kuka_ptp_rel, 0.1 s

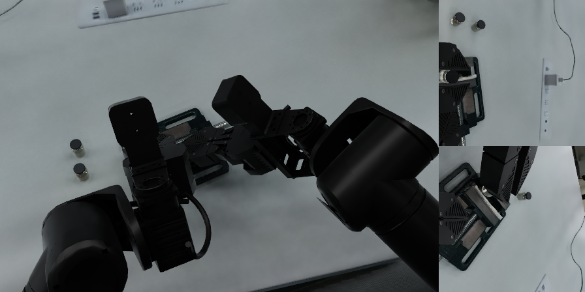R joints -24 -22 29 -104 -9 56 35, 541 -16 45, 42 61 -67, 83 -56 0, 0. L joints -27 17 -37 -110 78 45 82, 533 49 99, 71 8 -70, 10 -100 -1, 18. Camera 155 24 780, 46 -10 -88, -22 -98 0

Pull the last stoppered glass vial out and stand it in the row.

L: GRIP(0.0)
